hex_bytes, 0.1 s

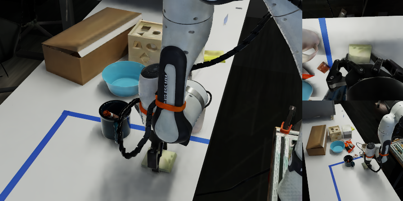R 23 915 920, 4 100 8, -29 9 -95, 85. Camera 920, 0 60 80, 100 0 0

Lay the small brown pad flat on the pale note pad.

8097F677F800800800000
